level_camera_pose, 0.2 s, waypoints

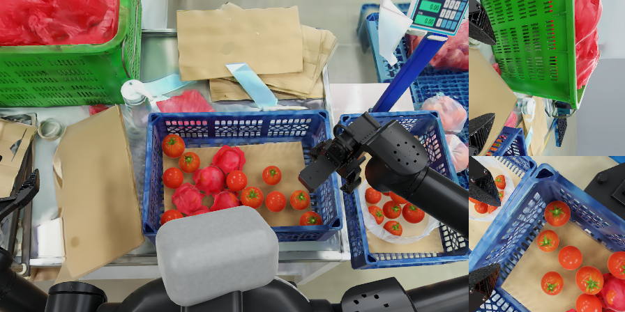R 245 978 353, 1 100 3, -65 -2 76, 81. L -487 888 356, 33 26 91, 94 -1 -34, 92. Camera 1397, 1 92 38, 100 -1 0
R561745338501600503435498576081 L378722339533526591594499466092

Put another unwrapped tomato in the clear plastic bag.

R552747337499600501435498576081
